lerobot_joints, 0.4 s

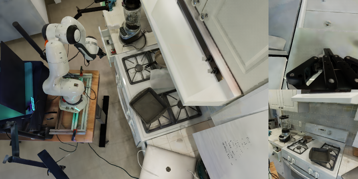R joints 89 36 -12 -129 -96 158 152, 161 483 -107, 51 19 -84, -38 92 -2, 1. Camera 457 -399 1404, -1 34 -94, 100 2 0
{"j1.pos": 89.1, "j2.pos": 36.5, "j3.pos": -12.2, "j4.pos": -129.3, "j5.pos": -96.0, "j6.pos": 158.3, "j7.pos": 151.6, "grip.pos": 1}

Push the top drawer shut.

{"j1.pos": 88.0, "j2.pos": 43.5, "j3.pos": -13.4, "j4.pos": -121.0, "j5.pos": -104.3, "j6.pos": 149.2, "j7.pos": 161.5, "grip.pos": 0}
